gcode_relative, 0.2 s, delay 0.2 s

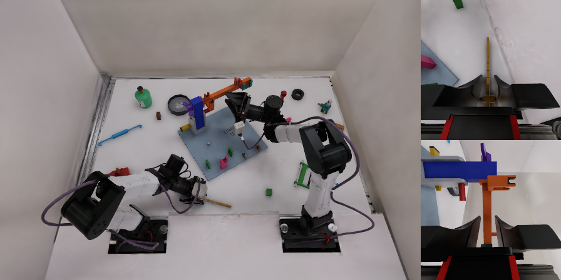R 451 -23 197, 30 95 0, 0 0 100, 35. L 111 76 20, -23 -83 -51, -96 28 -2, 32. Camera -169 41 950, 50 1 -87, -1 -100 -1

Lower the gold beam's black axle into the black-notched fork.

T1 G91 G1 X0.0 Y0.0 Z0.0 A0.0 B0.0 C0.0 S35.1
T2 G91 G1 X-0.2 Y0.0 Z-0.1 A-0.1 B0.0 C-0.1 S27.9
